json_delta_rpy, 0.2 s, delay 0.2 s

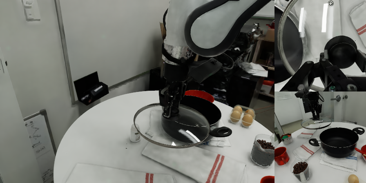R 660 29 200, -1 3 -100, 9 100 3, 46. Camera 459 507 527, 51 -73 -46, -82 -58 2

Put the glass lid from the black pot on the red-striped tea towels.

{"arm": {"position": {"x": -1.2, "y": 26.9, "z": -10.1}, "rotation": {"roll": 0.1, "pitch": 0.0, "yaw": 0.1}, "grip": 0.07}}
